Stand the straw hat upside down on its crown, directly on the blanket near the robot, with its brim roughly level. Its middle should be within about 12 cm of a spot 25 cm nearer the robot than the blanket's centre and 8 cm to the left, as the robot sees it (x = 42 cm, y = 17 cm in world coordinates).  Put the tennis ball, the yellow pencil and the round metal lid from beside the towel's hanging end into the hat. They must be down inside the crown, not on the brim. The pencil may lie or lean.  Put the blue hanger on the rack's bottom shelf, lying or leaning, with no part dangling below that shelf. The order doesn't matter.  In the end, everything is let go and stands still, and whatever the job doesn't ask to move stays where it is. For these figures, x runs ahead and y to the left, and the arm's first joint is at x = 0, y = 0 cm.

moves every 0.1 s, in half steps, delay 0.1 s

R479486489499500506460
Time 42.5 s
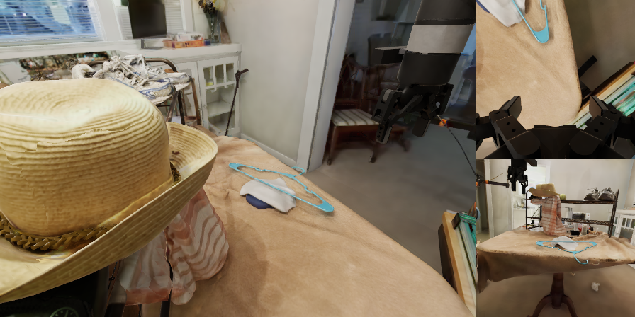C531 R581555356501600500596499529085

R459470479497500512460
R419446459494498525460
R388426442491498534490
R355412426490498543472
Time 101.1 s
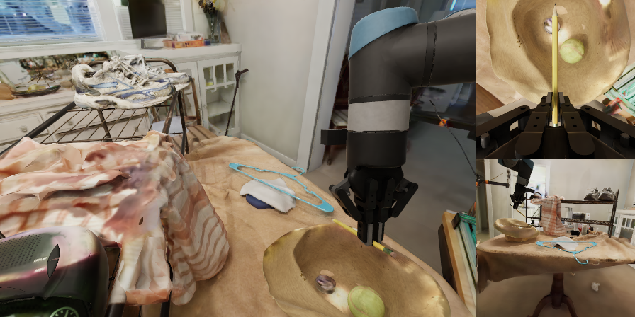C531 R551577311502592462599502510007

R511670493497512498493
R508660495498506499493
R505634496
R504614498
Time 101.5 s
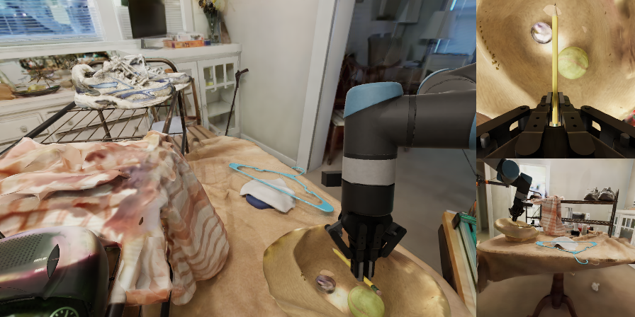C531 R552598310501592460600500503007

R501578498
R501548498
R501526498
R501512498
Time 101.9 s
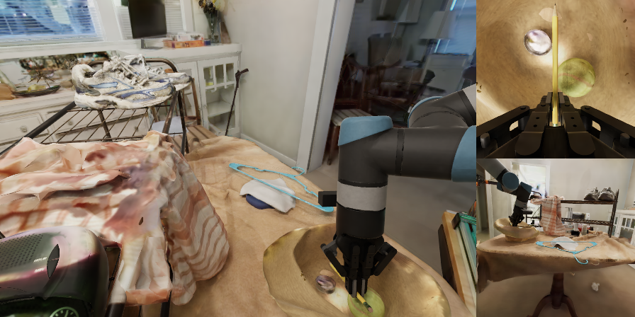C531 R552609310501592460600500503007

R501506498
hold
hold
hold
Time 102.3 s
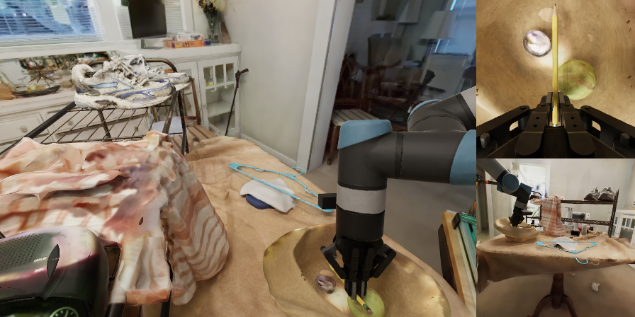C531 R552609309501592460600500503007

hold
hold
R499500502500500500524
R499500502500500500524
R498476511500502500524
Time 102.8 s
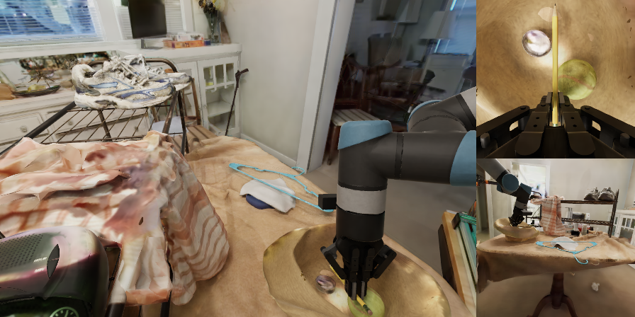C531 R552610309501592460600500502007

R498452518498506499524
R499418525494526499513
R498392527489546498500
R501392543485566498500
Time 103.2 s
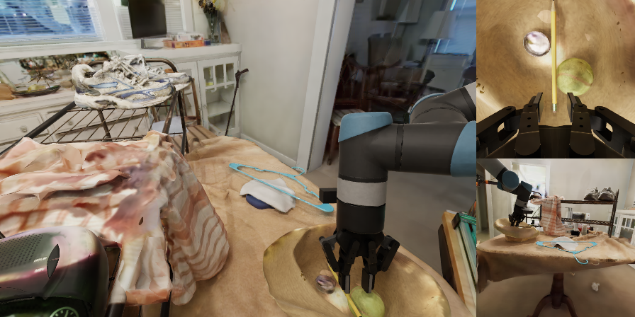C531 R553605311500591459600499499031

R503400560483582497500
R510428586480590497500
R512452609479596496500
R517472624477598495500
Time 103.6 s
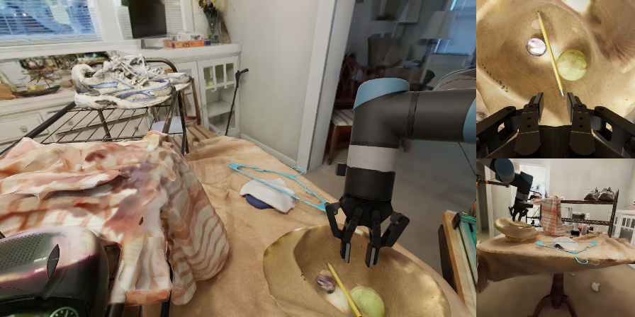C531 R553594318488588455595497468030

R521486633477598495500
R522492639477600495500
R523496641477600495500
R525496642477600495500
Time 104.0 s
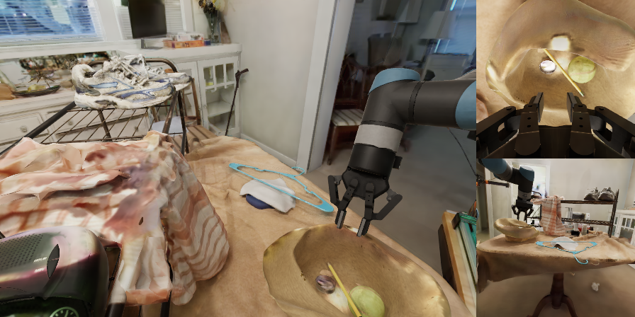C531 R555591333471584455574490433030

R524498644477600495500
R524498644477598495500
R524498644478598493500
R524498644478598493500
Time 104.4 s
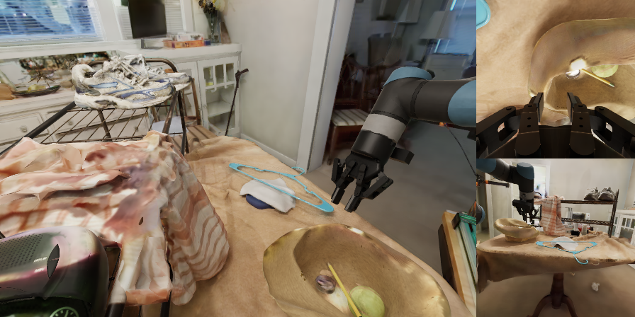C531 R558591351455581463540481410030

R525498645478600493500
R522508639477600495500
R518516631477600495500
R509540614477600495500
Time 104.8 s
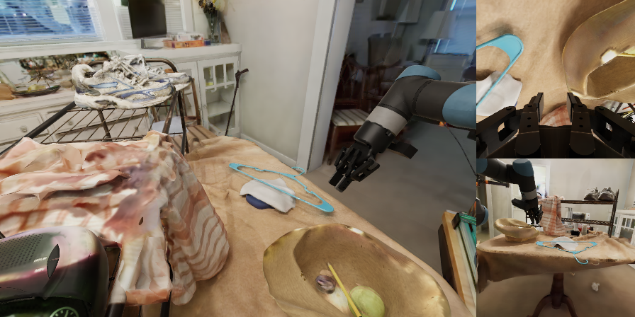C531 R560591368445580477500472404030

R500558599477600495500
R491578575479592496500
R483590553480586497500
R482586533485570498500
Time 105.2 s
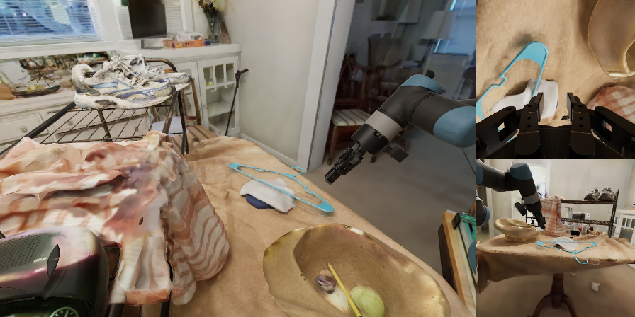C531 R561598381440580493462464415030

R481578519488556497500
R486556508492538497500
R491536504496524500500
R493520500497512501500
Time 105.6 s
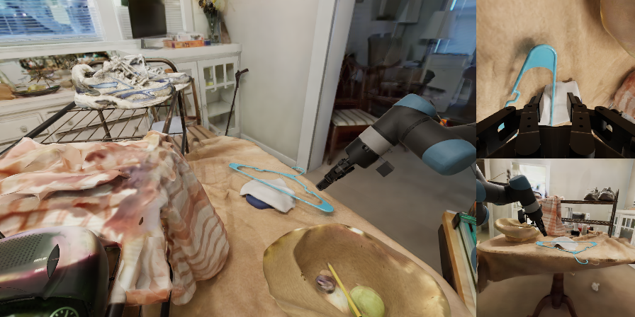C531 R558607384441580504441460429030

R497510498
R498504499
hold
hold
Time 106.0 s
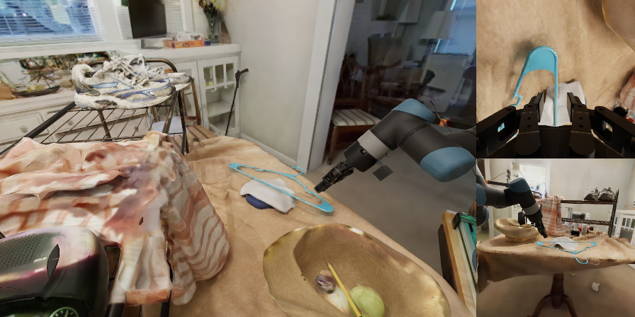C531 R558609384441580506439459432030

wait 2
R484520499
R468540502
R456558503
R447568505
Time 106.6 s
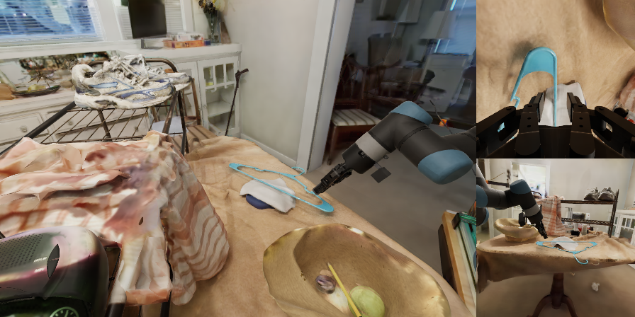C531 R556612384440580505439459432030

R446568507
R451564507
R464546506
R476530504
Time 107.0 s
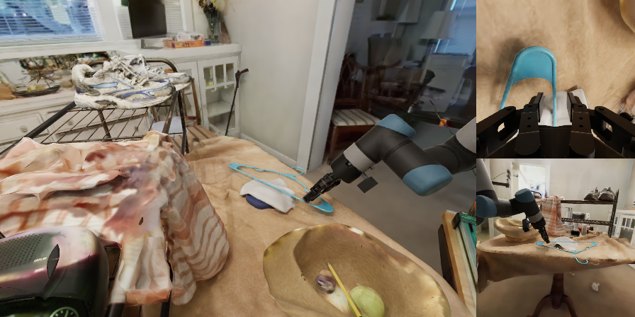C531 R550620384440580505439459432030

R488516504
R492508505
R497502505
R500500504
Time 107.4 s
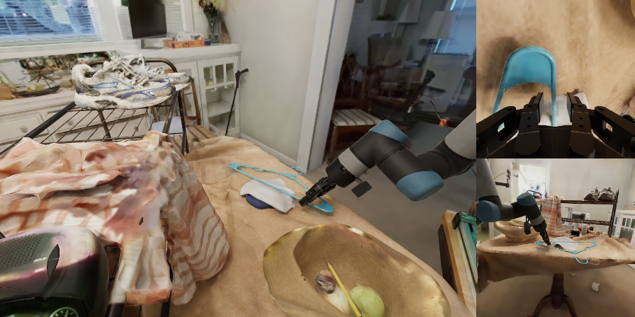C531 R548622384440580505439459432030

R500500504
hold
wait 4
R500500500500502500470
R501500498498502499470
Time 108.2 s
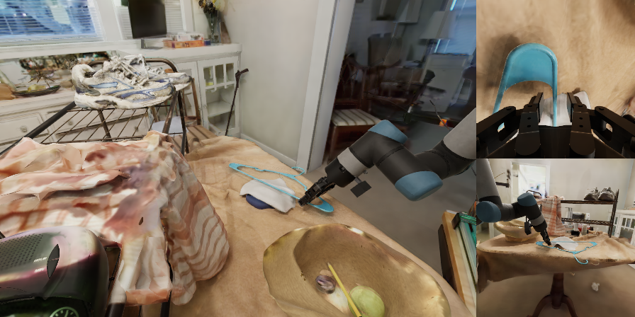C531 R548622385440580506439459432030

R501500498498502499470
R501500498
R500474500500500500484
R500448500500498500494
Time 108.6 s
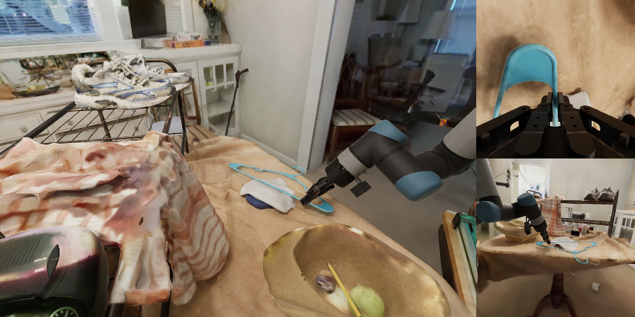C531 R548622385441580506438459433006

R496404500503492499494
R494366499506486499494
R469346490512468496494
R443336481519452495494
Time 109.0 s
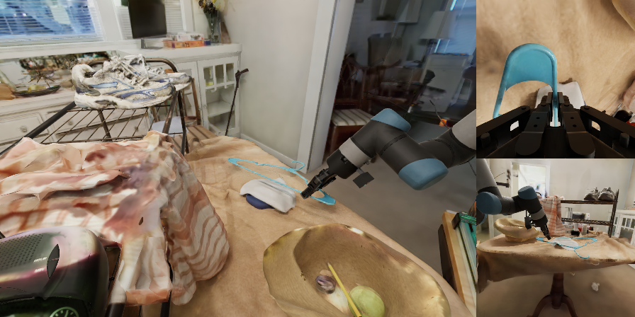C531 R548613385441581505440460431006

R426348475523442493494
R416364472523438493494
R427390474520446494494
R438414478518456494494
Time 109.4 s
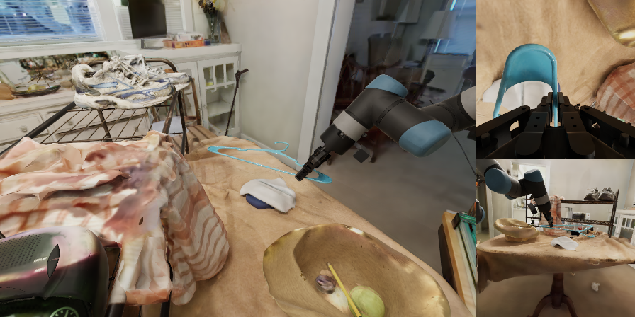C531 R540595383443582499455467417006

R457442485511470497494
R473464490508480498494
R484480495504490500494
R492488497503494499494
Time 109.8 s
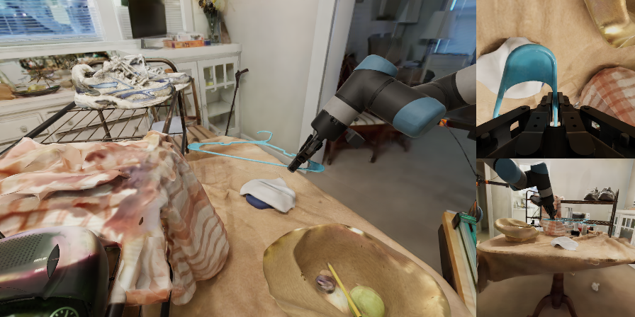C531 R534587380445583495467473409006

R496492500
R497494501
R500496500
hold
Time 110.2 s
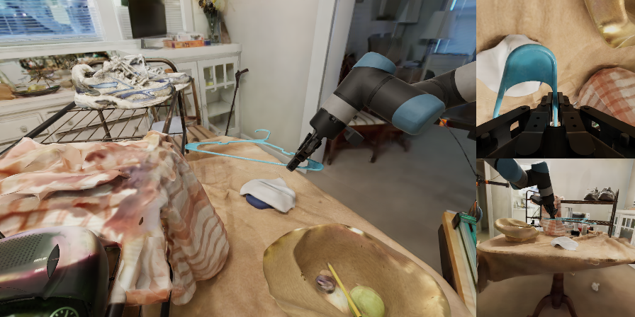C531 R534586380445584495468473409006

hold
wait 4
R488488497503492499494
R476472492506484499494
R433462494508476498494
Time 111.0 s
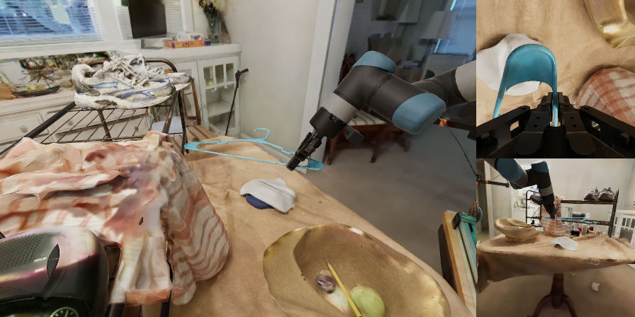C531 R533585380445584495470474408006

R395456494511470497494
R359468504509476496494
R331482510507484497494
R316494515504490498494
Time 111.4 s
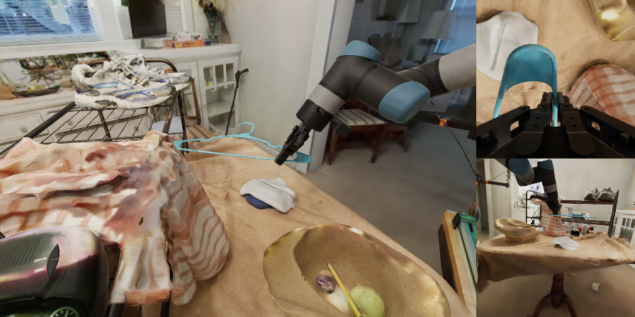C531 R523581380447584492479478405006

R307504519
R303508521
R300512522
R302514523
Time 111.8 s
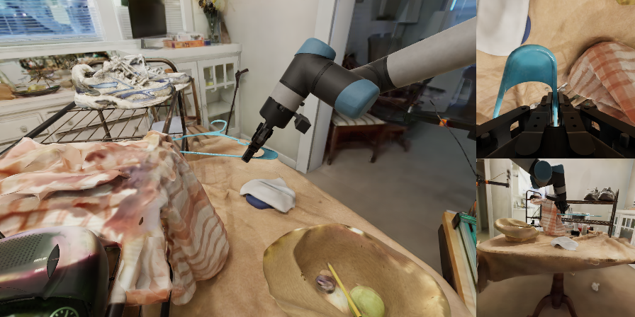C531 R501580382448585492482479404006

R302516523
R315524522
R327530520
R349540519
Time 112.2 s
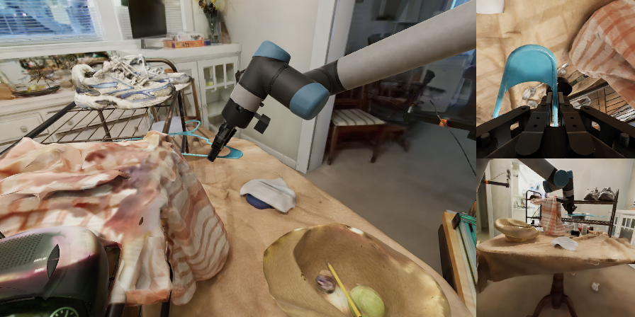C531 R477581385447585492482480404006

R367546517
R393548513
R413548512
R441538508
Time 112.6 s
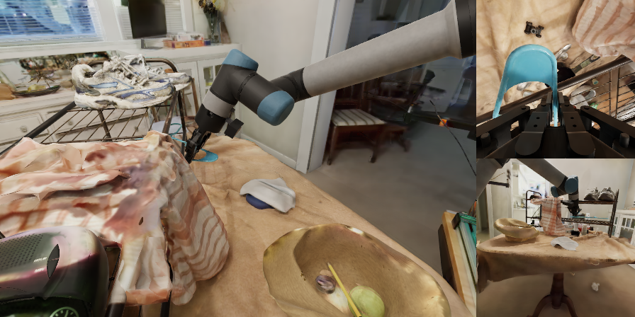C531 R461585388447585492482480404006

R462528505
R478520501
R488514500
R494510499
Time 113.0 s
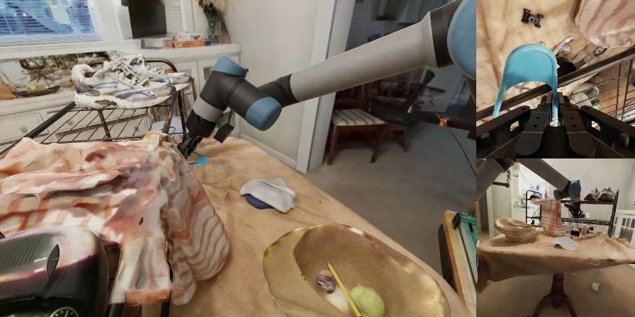C531 R456588389447585492482480404006

R496508500
R498506499
R498504499
hold
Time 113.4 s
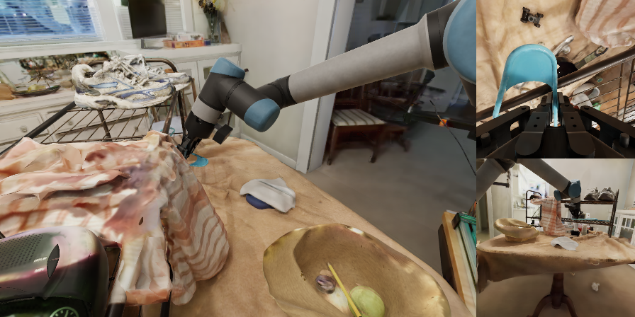C531 R455589389448585492482479404006

hold
hold
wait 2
R502498501500500500525
R502498501500500500525
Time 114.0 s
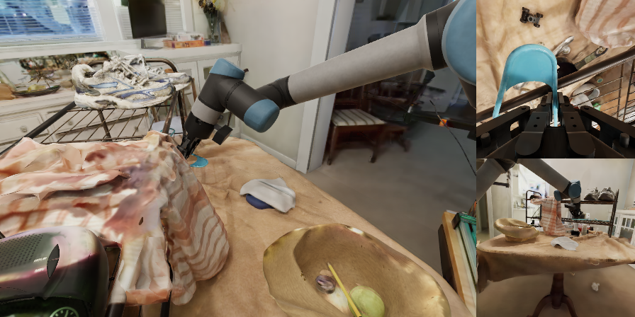C531 R455590389448585492482479404006

R513478501500500500525
R526458504500500500525
R547422508500500500514
R566392511
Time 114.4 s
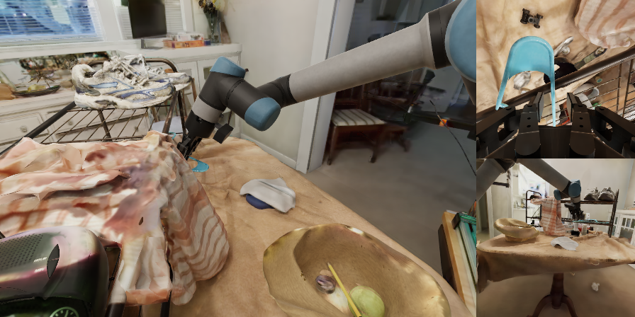C531 R456588389448585491482479404031

R577374512
R583366514
R573382512
R562400510
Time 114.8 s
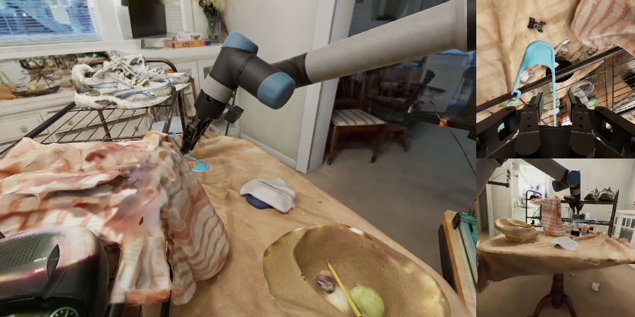C531 R464575390448585491482479404031

R543432506
R528456504
R518474502
R509486501
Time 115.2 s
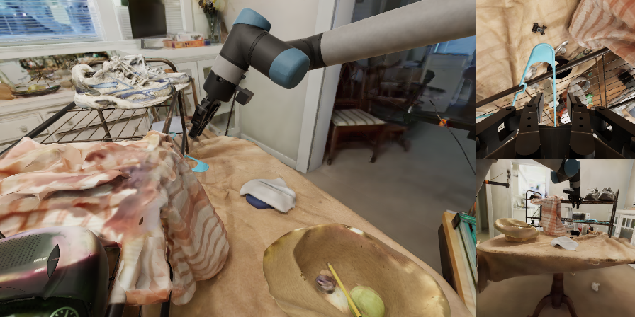C531 R470566391448585491482479404031

R506492501
R504496500
hold
hold
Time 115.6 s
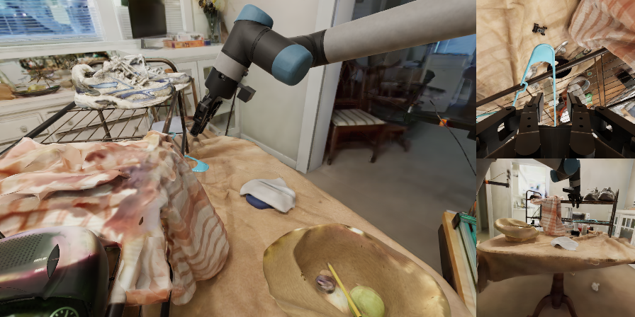C531 R471564391448585491482479404031

hold
hold
hold
hold
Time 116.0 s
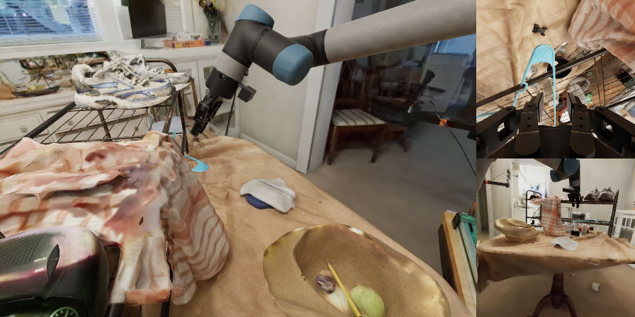C531 R471564391448585491482479404031

hold
hold
hold
hold
